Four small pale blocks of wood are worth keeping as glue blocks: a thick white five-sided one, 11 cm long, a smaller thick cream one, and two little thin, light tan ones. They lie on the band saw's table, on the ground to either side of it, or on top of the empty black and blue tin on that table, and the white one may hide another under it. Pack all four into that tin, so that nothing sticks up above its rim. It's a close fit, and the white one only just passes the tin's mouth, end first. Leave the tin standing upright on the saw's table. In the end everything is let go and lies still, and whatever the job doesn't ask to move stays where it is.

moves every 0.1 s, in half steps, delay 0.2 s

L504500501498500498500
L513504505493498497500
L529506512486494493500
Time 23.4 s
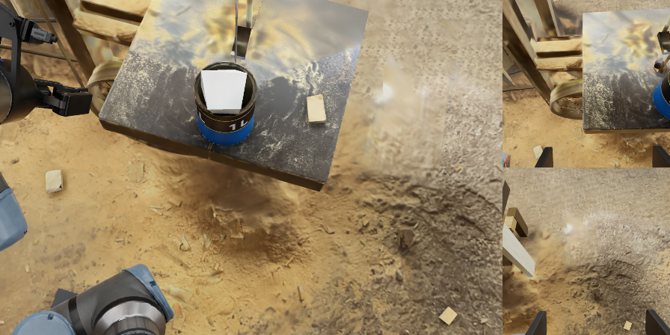C575 R610663273516588544595498470088 L437664323514588545595500470087

L549512521478492490500
L571518529469488488500
L595526536461484488500
L618536539455480491500
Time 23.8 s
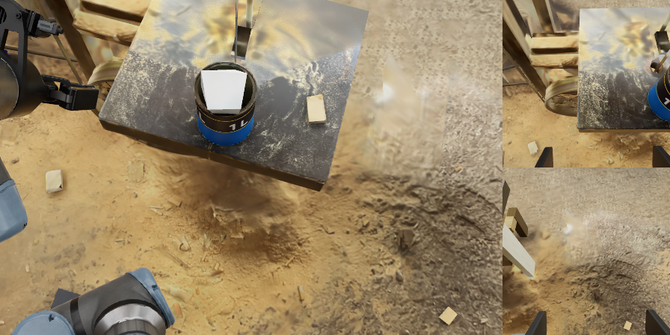C575 R610663273516588544595498470088 L440665324515590541596496472087

L641544541452478495500
L659554537449476502500
L676562532451476508500
L684568524454476515500
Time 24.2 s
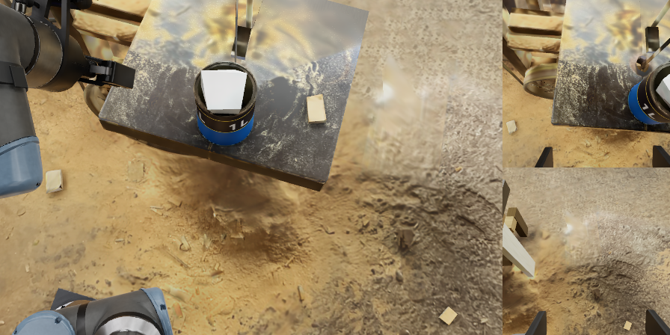C575 R610663273516588544595498470088 L453669328517595526597487481087

L686572513459478520500
L682572504466480523500
L666566495474482524500
L641558490482486522500
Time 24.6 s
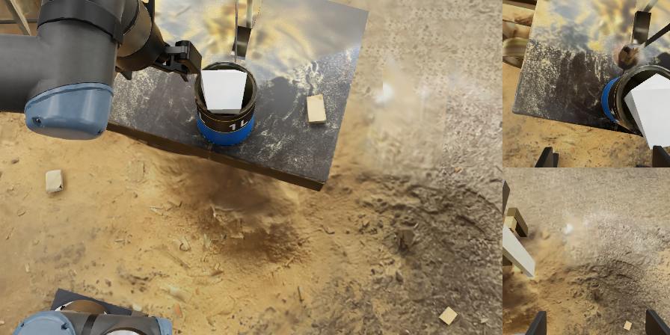C575 R610663273516588544595498470088 L474677332511599508599489493087

L606544489487490517500
L570530492492494512500
L540518496495496507500
L522508498
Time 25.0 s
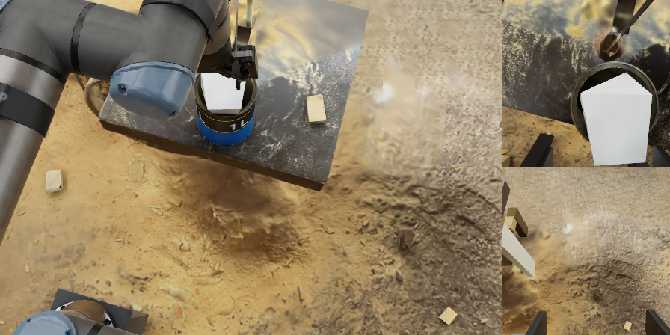C575 R610663273516588544595498470088 L491684331502600499600498500087

L510504500
L504502501
hold
hold
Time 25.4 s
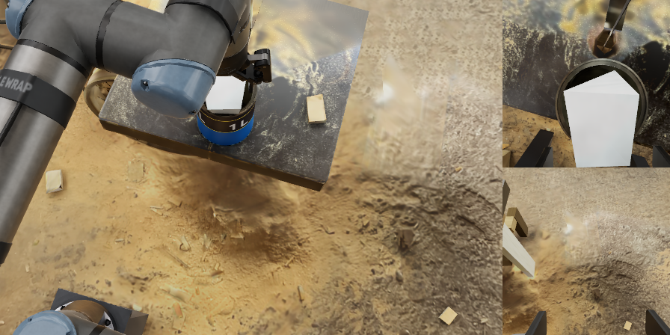C575 R610663273516588544595498470088 L495685330500600498600500501087

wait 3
R500500500495474487500 L500512500
R500500500491446473500 L500524500504500499500
R500500500486422460500 L502536500
R500500500487430466500 L502532500
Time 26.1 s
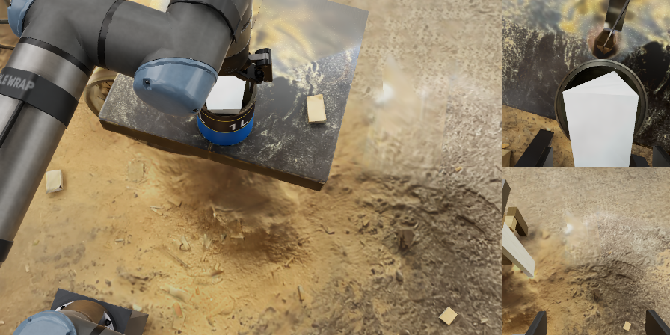C575 R610663273516588544596496473088 L495686331500600498600500501087

R500500500486422460500 L502534500
R500500500485418458500 L502536500
R500500500483412456500 L500538500
R500500500486424462500 L500532500
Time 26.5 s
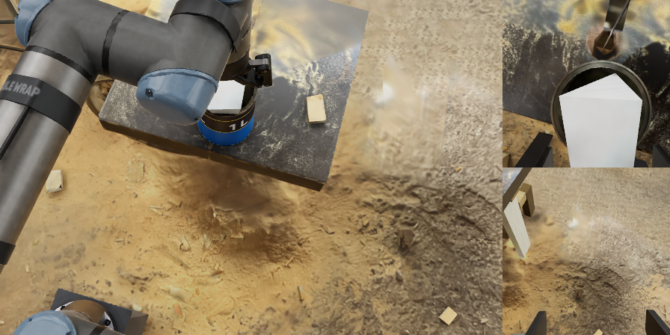C575 R610663273516588544598480504088 L495690331500600499600500501087

R500500500482406453500 L500528500502498502491
R500500500480386443500 L500522500502498502491
R500500500476364431500 L500516500502500502491
R500500500472348424500 L500512498
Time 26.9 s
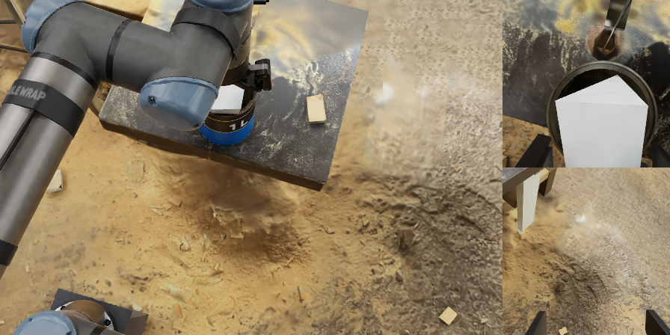C575 R610663273516588544585465539088 L495694331500600499600500501087

R500500502478380439500 L500508498500500500460
R500500500485416456500 L500504498500500500460
R500500502491450473500 L500502498500500500460
R500500502495474487500 L500500500500500500460
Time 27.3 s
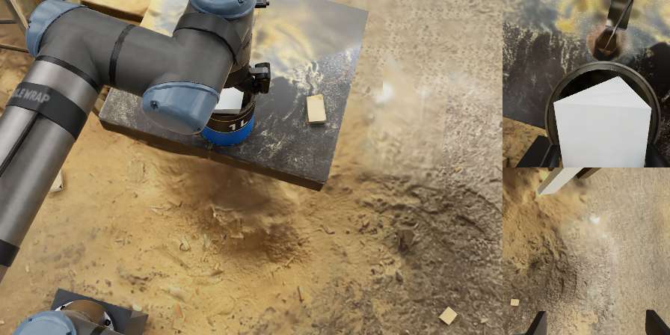C575 R610663273516588544541453579088 L495695331499600500600501502078

R500500500497488495500 L500498500500500500460
R500500500500494498500 L500498500500500500460
R500496500 L500490500500500500460
R500494500 L500482500500500500460
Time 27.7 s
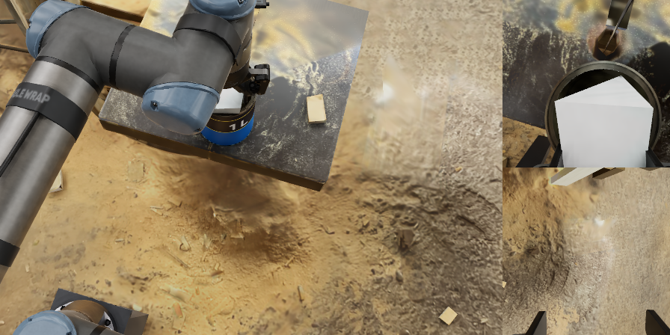C575 R610663273516588544524453585088 L495695331499600500600501502068

R500490500 L500476500
R500488502 L500474500
R500488502 L500474500
R500490500 L500476500
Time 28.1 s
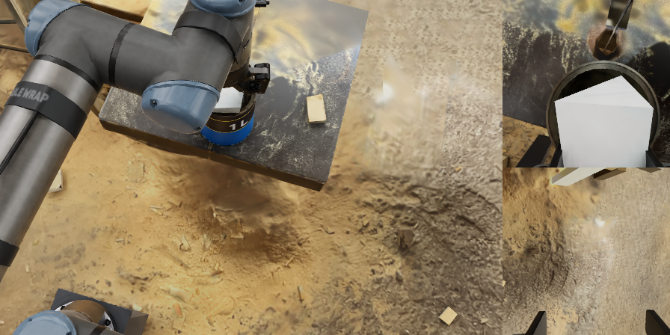C575 R610663273516588544522453585088 L495694331499600500600501502068

R500490500 L500476500
R500490500 L500478500
R500492500 L500480500
R500492500 L500482500
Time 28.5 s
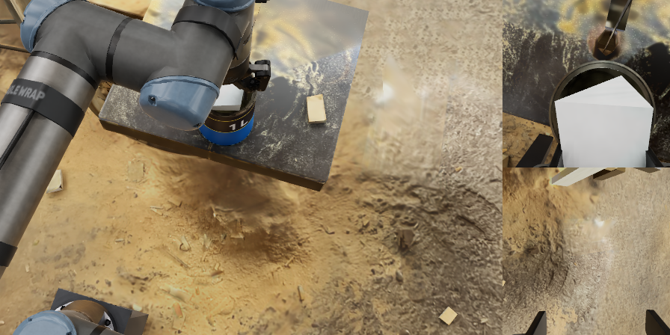C575 R610662273516588544522453585088 L495691331499600500600501502068

R500492500 L500484500
R500494500 L500486500
R500494500 L500486500
R500494502 L502488500
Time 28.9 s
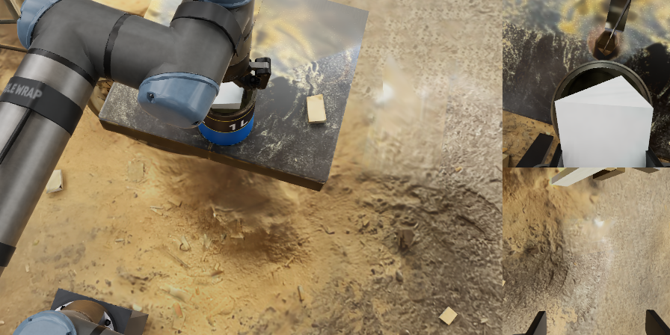C575 R610661273516588544522453585088 L495690331499600500600501502068

R500494502 L502488502
R500494502 L502488502
R500496500 L500488502
R500496500 L500490500
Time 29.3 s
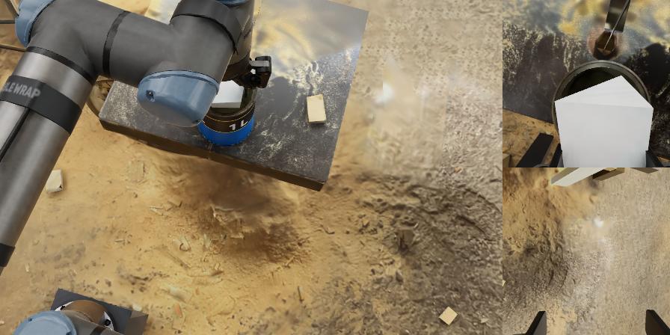C575 R610660273516588544522453585088 L495688331499600500600501502068

L500490500
R500496500 L500490500
R500496500 L500490500
L500490502
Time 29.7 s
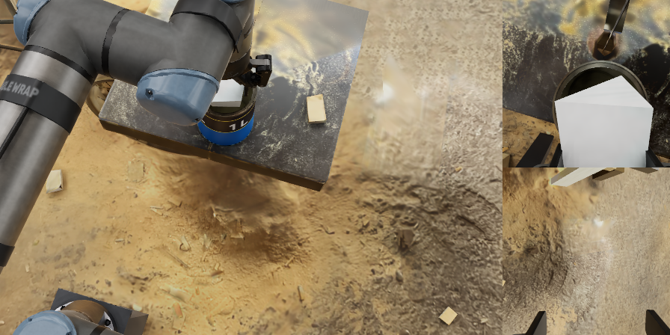C575 R610660273516588544522453585088 L495687331499600500600501502068

R500496500 L500490502
L500492502
L500494500
hold
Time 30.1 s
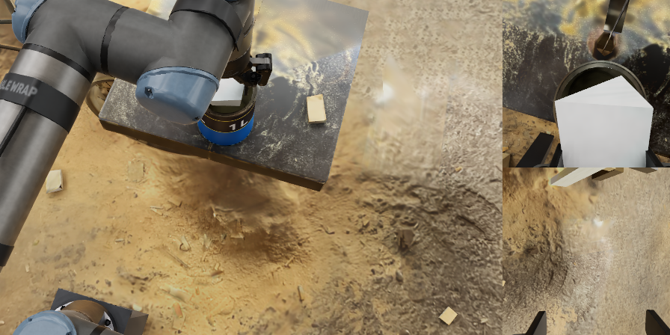C575 R610659273516588545523453585088 L495686331499600500600501502068

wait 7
L496502499498502498490
L491502498497506495490
L485504495494510493490
L478504490492516489490
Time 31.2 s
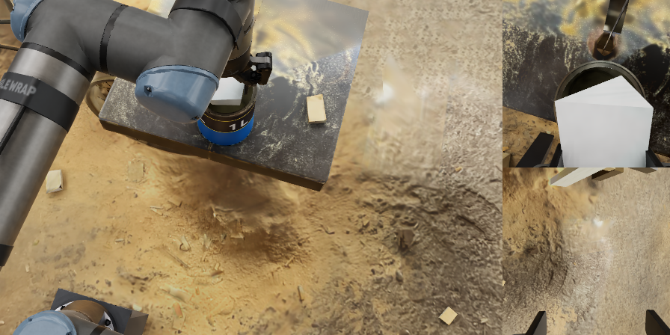C575 R610659273516588545523453585088 L495686331500600499600500501068

L473504487491520487490
L468504482491524484490
L463504481490528480490
L461504477489532476490
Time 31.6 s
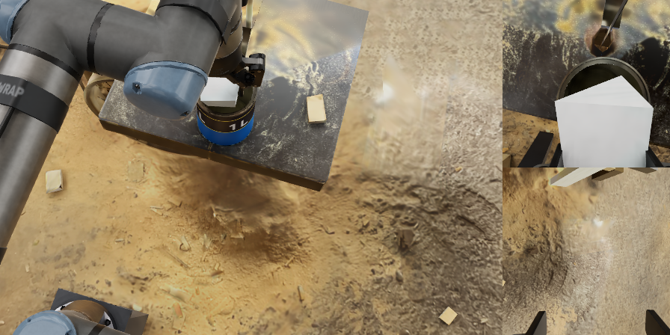C575 R610659273516588545523453585088 L493686330503600497600497496068

L458502476490534471490
L458500474492538469490
L458498474495540464490
L460496473498540462490
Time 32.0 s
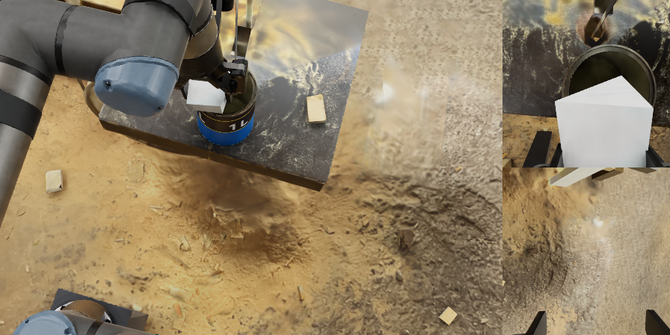C575 R610659273516588545523453585088 L488686327513599491597485482068

L460494475501542457490
L462492475507542454490
L465488478513542453490
L467484480516540450490
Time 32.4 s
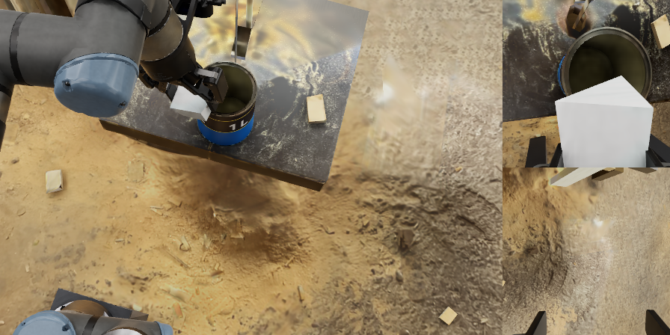C575 R610659273516588545523453585088 L484686324525596487590472468068

L468482484522540449490
L471478488529538449490
L472476493534536448490
L473472497541532451490
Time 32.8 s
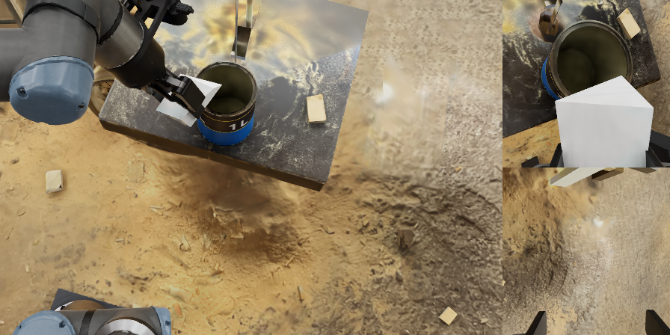C575 R610659273516588545523453585088 L480684322542590486576457451068

L474470503545530452490
L473468508550526455490
L472468512554524456490
L471466516557520460490
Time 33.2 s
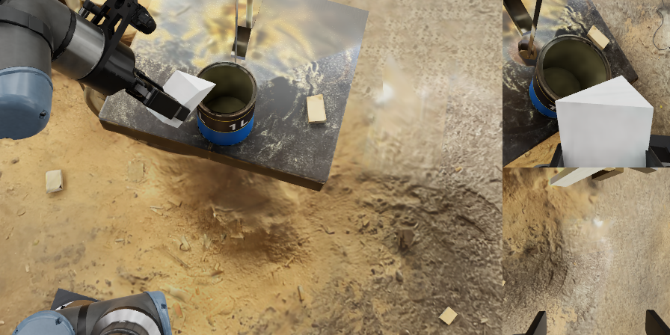C575 R610659273516588545523453585088 L476680322561579493555452432068

L469466518558516464490
L470466522559512468490
L468466525560510472490
L466468525558506476490
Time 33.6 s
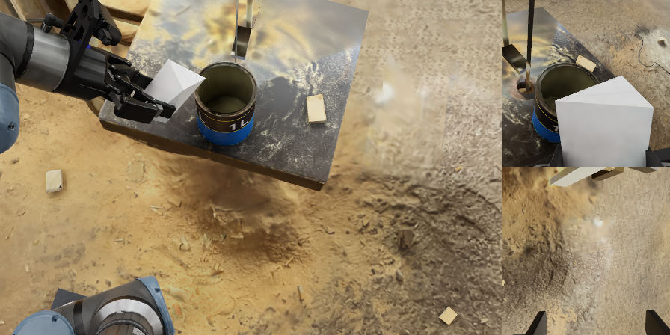C575 R610659273516588545523453585088 L473677323572570504543460419068

L466470525557504480490
L466472525554502485490
L468474525551500488490
L470476522547498490490
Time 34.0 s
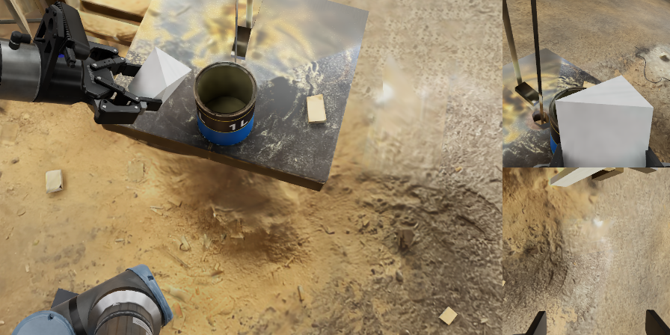C575 R610659273516588545523453585088 L469673326579559517536477410068

L471480520542498494490
L475484517536496495490
L478486515528498496490
L486490509520498498490
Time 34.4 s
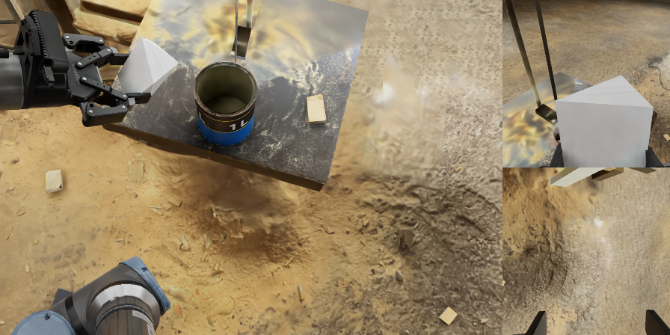C575 R610659273516588545523453585088 L466670329581551528536493407068

L491494506512498498490
L495498503506498499490
hold
hold
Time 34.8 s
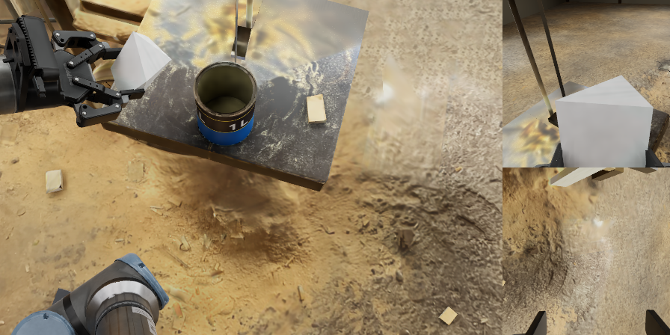C575 R610659273516588545523453585088 L464668330582547533537502407068

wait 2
R495500505498496500500
R482494520498488498500
R460488545496476499500
R431478573496458499500
R398470602494442499500
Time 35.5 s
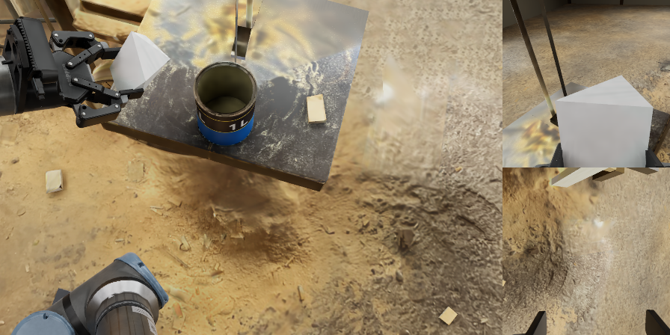C575 R610659274515588544521453586088 L464668330582547534537502407068

R365464627494424499500
R332460650496410501500
R301458665498396500500
R337468631500416500500
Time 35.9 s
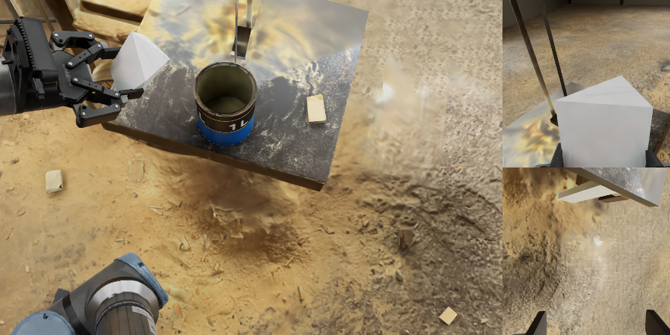C575 R599656285506589544502455590088 L464668330582547534537502407068

R315470635502408500500
R289472638504400501500
R328478608504420501500
R295478617507408503500
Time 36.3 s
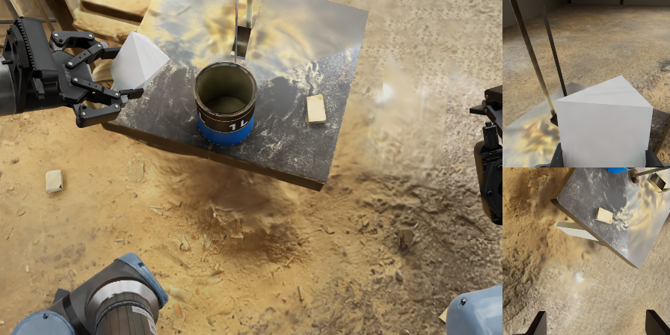C575 R578652302489590543468456584088 L464668330582547534537502407068

R266482617509400504500
R307486594509418502500
R276490594511408504500
R253496591516402507500
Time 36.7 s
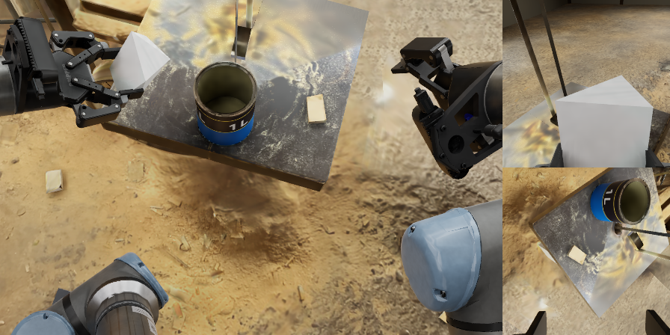C575 R554649316472589537439454565088 L464668330582547534537502407068

R300498569513422505500
R277502566516414509500
R265506558518410511500
R247512551521406512500
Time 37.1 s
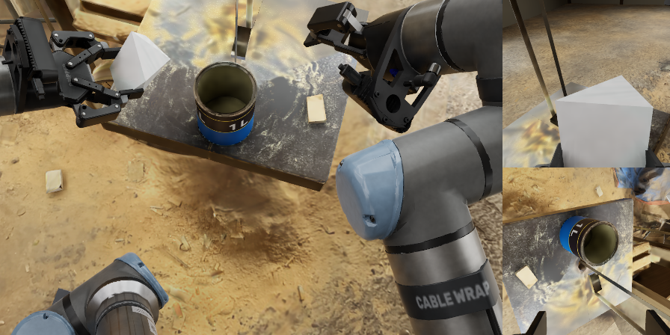C575 R527649327458586528421450536088 L464668330582547534537502407067

R297510537516426511500
R302514528516428511500
R314516519517434513500
R323518513517436513500
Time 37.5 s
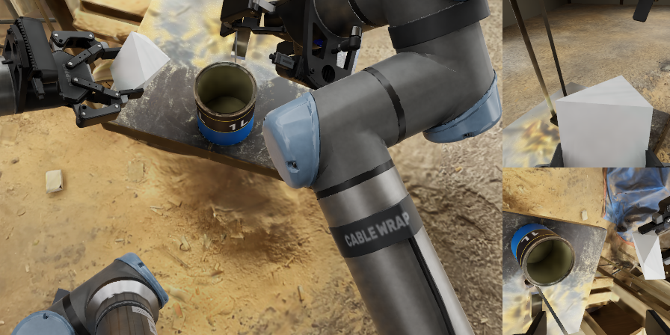C575 R500650333446583517416445503088 L464668330582547534537502407067

R345516509515444511500
R380514504512458510500
R421510502507472507500
R453506501505484503500
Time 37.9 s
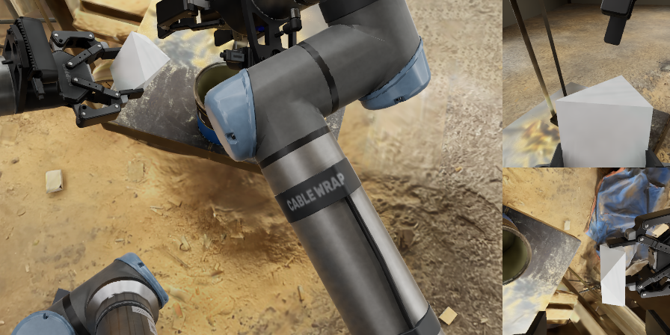C575 R479652335439579507422442478088 L464668330582547534537502407067

R474502501502492502500
R486502501
R492500500
R496500501
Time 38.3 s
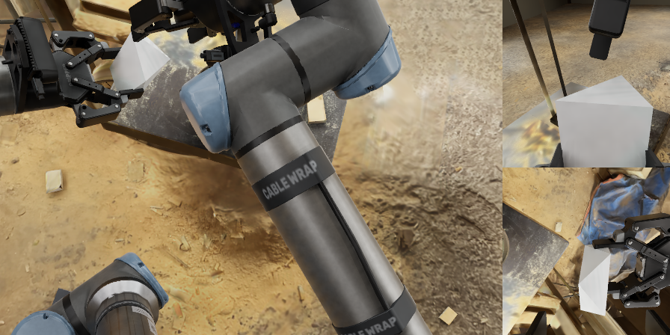C575 R472652335437578504425441470088 L464668330582547534537502407067

hold
hold
hold
hold
